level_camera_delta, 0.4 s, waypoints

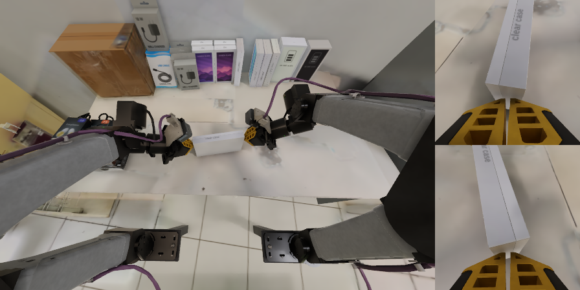R 93 435 236, -80 60 4, 8 4 100, 0. L -98 432 207, 76 60 23, 32 -5 -95, 0. Camera 525, -1 90 43, 100 2 0

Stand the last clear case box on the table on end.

R489490497505497507500 L508489505509504497500
